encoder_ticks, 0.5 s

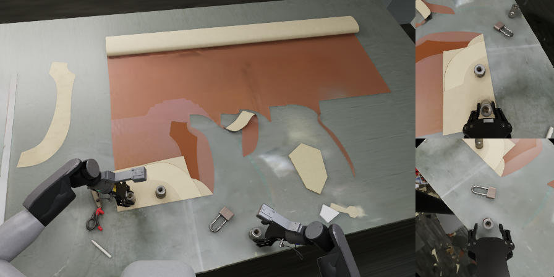R joints 109 118 -109 -125 29 37 68, 275 -333 70, 29 42 -86, 83 -55 1, 65. L joints -75 53 81 -96 -28 37 -65, 432 128 31, 1 -44 -90, -100 -4 1, 35. Camera -4 -6 1191, 51 -13 -85, -7 -99 10
3288,3387,810,623,2375,2468,2822,65,1194,2656,2970,958,1734,2473,1309,35

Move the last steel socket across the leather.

3252,3356,736,640,2401,2424,2708,51,1159,2669,2961,947,1733,2486,1270,56
